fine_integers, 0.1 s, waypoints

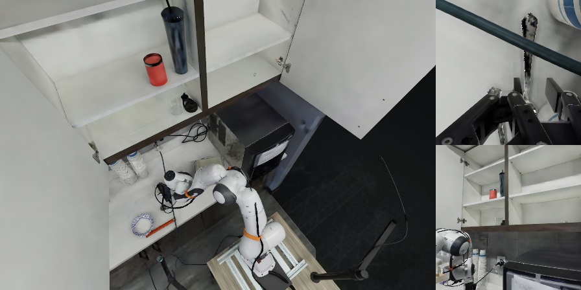R 621 239 47, 13 -2 -99, 99 6 13, 32. Camera -36 291 1530, 47 -30 -83, -53 -85 0
62098,23912,4655,20845,22004,1122,3239

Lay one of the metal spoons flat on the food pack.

61874,23868,4640,20735,22141,1013,3211
